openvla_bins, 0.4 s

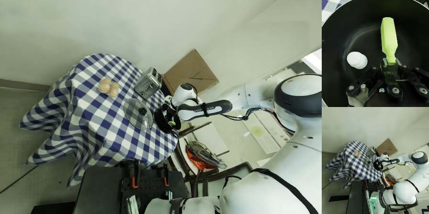R 51 100 850, -27 63 72, 19 77 -61, 20. Camera 461, 73 -52 -45

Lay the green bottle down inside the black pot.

127 129 129 128 128 128 0
